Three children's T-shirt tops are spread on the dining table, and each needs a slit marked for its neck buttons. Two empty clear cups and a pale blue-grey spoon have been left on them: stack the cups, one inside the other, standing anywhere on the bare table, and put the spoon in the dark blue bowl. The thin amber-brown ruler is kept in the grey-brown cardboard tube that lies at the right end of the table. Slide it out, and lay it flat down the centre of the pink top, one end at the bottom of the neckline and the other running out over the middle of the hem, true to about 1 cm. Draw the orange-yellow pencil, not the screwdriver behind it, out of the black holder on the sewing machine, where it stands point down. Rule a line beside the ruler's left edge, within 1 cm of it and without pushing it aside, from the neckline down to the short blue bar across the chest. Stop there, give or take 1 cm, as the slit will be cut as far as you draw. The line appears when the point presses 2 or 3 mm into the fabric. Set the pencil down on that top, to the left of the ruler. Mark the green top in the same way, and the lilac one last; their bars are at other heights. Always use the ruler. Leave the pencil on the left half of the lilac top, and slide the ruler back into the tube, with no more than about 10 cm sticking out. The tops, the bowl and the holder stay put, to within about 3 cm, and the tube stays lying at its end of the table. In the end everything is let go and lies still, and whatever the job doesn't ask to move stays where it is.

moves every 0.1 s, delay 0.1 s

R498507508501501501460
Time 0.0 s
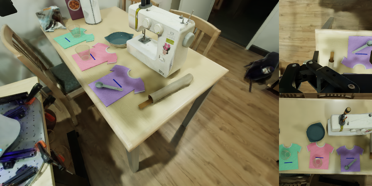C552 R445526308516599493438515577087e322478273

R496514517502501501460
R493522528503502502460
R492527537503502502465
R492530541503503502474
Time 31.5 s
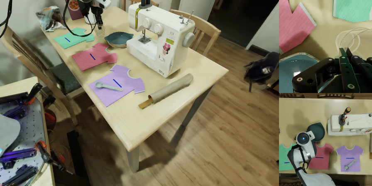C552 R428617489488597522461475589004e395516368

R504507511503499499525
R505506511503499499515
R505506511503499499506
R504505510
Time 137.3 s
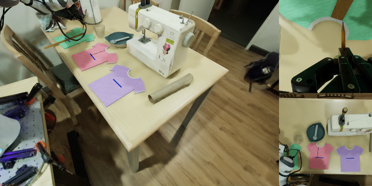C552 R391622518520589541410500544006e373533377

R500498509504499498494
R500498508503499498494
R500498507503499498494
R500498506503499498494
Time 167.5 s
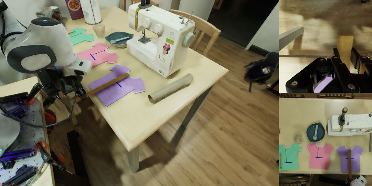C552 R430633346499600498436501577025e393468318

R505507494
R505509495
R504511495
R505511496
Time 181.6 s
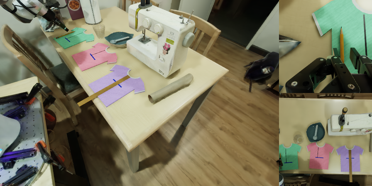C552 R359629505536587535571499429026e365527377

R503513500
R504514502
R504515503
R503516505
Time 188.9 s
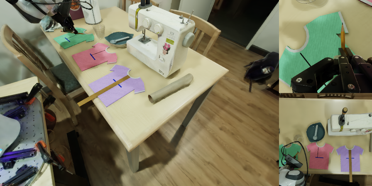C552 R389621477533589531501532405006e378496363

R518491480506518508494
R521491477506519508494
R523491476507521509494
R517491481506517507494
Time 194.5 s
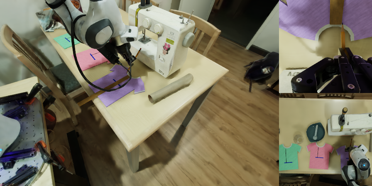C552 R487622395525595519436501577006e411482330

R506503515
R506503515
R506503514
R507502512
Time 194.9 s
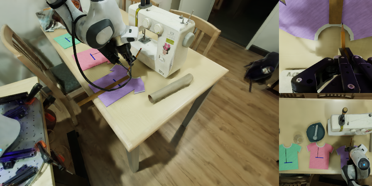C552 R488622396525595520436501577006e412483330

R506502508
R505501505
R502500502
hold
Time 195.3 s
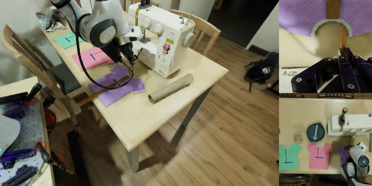C552 R489623399523595520436499577006e414485331

R499499499
R498498499
R498498498
R498498498
R498498498
R498498498
R498498498
R498498498
R498498498
R498498498
R498498498
R499498499
hold
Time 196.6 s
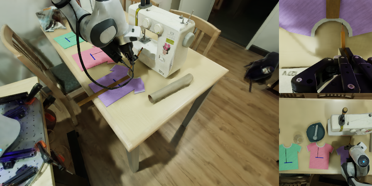C552 R489623399523595520436499577006e414485331

hold
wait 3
R500503499
R499504499
R498507498
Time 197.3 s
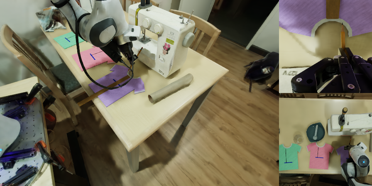C552 R489623399523595520436500577006e413484330

R498510497
R500509498
R501509498
R502510499
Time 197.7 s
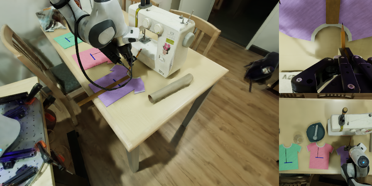C552 R487624397522596519436499576006e413484330

R502510499
R501509498
R500508497
R500507498
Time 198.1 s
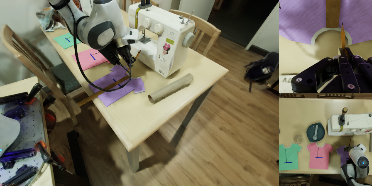C552 R486625396521596519436499577006e413484330

R502506499
R503504500
R505503501
R505503502
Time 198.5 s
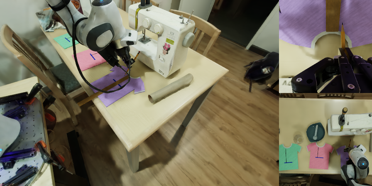C552 R485626395521596519436499577006e413484330

R505503502
R505503502
R504503502
R503504502
R501504502
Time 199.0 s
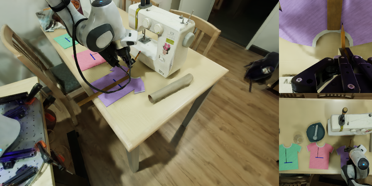C552 R486626395523595520436499577006e414484330

R501503502
R501501502
R501501502
R501501502
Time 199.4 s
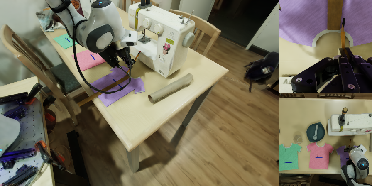C552 R486627396523595520436500576006e414485331

R501501501
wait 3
R500501500
R498501499
R495500496
R492500494
R487501490
R481501485
R477501481
R473499478
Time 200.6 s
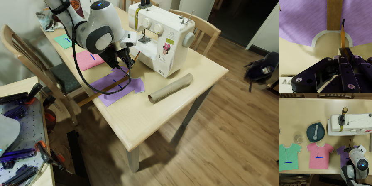C552 R486627395524595521435500576006e414485331

R471499475
R469500474497501502494
R471501475497501502494
R476500480
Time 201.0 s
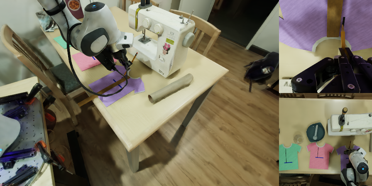C552 R482627392525594521435500576006e412483331

R478499482499501502494
R478500481499502503494
R478500481499502502494
R478500480499502502494
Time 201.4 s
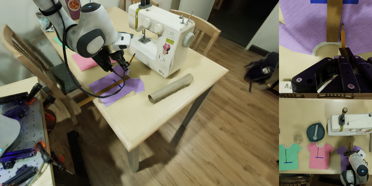C552 R479627390525594521434500575006e411482330

R480499482499502502494
R482499484499502502494
R484499486499502502494
R485499487498502502494
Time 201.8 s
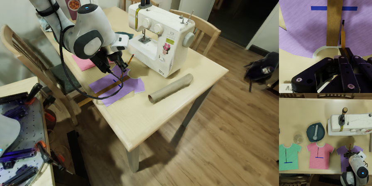C552 R478627389525594521434500575006e410481330

R485499487498502502494
R485499487498502502494
R487500488499501502494
R489500490
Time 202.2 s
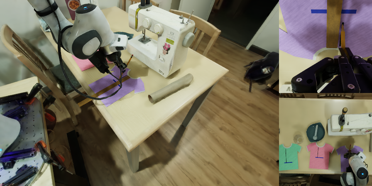C552 R477627388525595521435501576006e409481330

R493499493
R497498496
R500498498
hold
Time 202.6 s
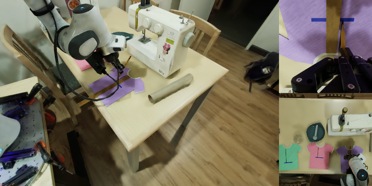C552 R474627386524595520435500576006e408480329

hold
R502500502
R502499503
R502499503
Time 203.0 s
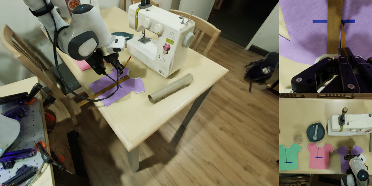C552 R474627385524595520435500576006e408479329

R502499503
R502499503
R502500503
R501500503
R501500503
R501500503
R501500502
R501500502
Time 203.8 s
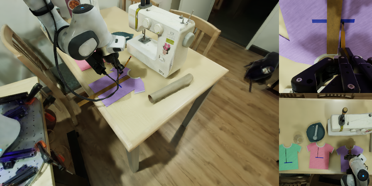C552 R474627385524595520435500576006e408479328

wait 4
R502496501
R503491501
R503482502499500501494
R503474502
R494476499495500506494
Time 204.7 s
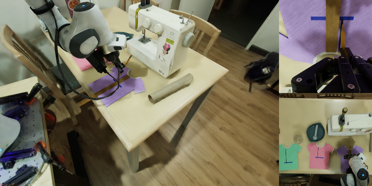C552 R474626387523595520435500576006e408479328

R486483495491500510494
R477492492488500514494
R472499492487501516494
R470504492486501518494
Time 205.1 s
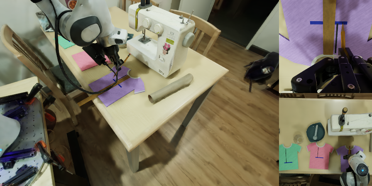C552 R471622386515598511435501576006e405476325

R469506493486501519494
R470508494486501519494
R471510496486501519494
R471514498486501520494
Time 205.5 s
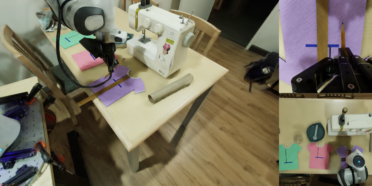C552 R460623382494600492435502576006e405476326

R472515500487501519494
R480513503491501515494
R484515504493501512494
R487516504495501510494
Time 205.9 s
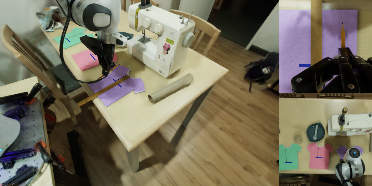C552 R452626380478595478435502576006e408480330

R488515504496501508494
R492515505498501506494
R494513506499501504494
R496512506500502503494
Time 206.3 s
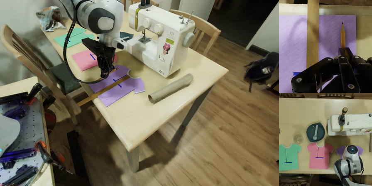C552 R450630379472592473434502575006e411484333

R497511506
R498511505
R498511505
R498508505
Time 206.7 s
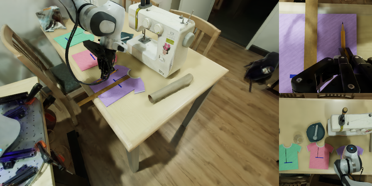C552 R449633379471592473434502575006e413486334

R499506505
R499504505
R500503505
R499503505
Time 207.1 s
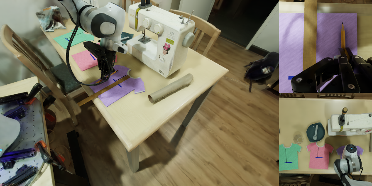C552 R449634379470591472434501575006e414487335

R500503505
R500503503
R501502502
R502501500
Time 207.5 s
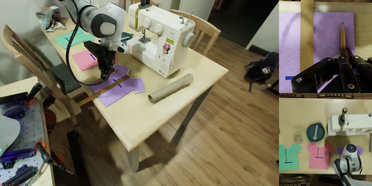C552 R448635381469591474436500576006e414488335

hold
hold
hold
hold
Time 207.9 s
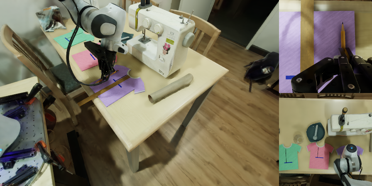C552 R449635380470592474436501577006e414488335

R499500500500499500518
R499500500500499500518
R499500500500500500517
R500500500500500500508
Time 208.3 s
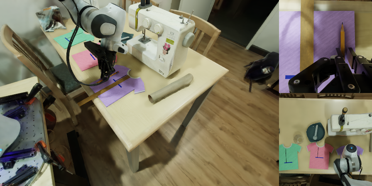C552 R449635381470592474435500576020e414488335

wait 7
R500489499
R500479499
R494474487503500497500
R486471473505500494500
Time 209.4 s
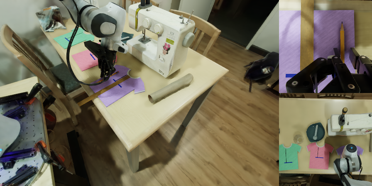C552 R449634381470592474435500576024e413487335

R479478459507500492540
R473486449508500490540
R470492444509500489540
R475494456506500492534
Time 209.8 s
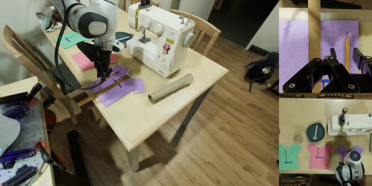C552 R447631375476595480435500576035e408480330

R475494456506500492526
R476495457507499491517
R475497452509499489508
R479495461506499492500
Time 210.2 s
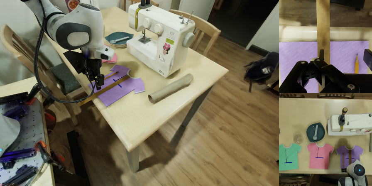C552 R441632363486598488436500577070e401473323

R479496460506499492500
R482496464506499492500
R482497465506498492500
R482498467505498493500
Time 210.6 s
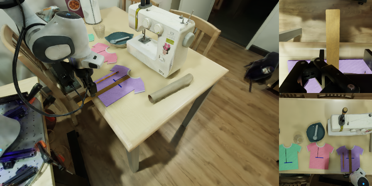C552 R436633353493600495437499577070e398470319

R486496474503498495500
R489500482502498496500
R492502488501498497500
R493505491
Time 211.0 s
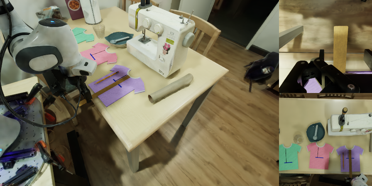C552 R434634346498600499436500577070e397469317

R492507494
R492509497
R492511497
R492512497
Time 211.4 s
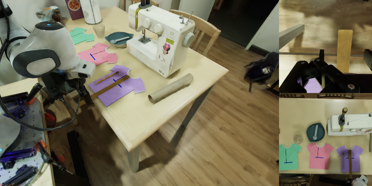C552 R433635345500600499435501576070e398470318

R492510498
R493507499
R493505500
R494503501
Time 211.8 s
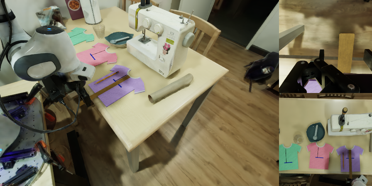C552 R433638344500600499435501576070e400471319

R495502501
R495501501
R496501500
R497501499
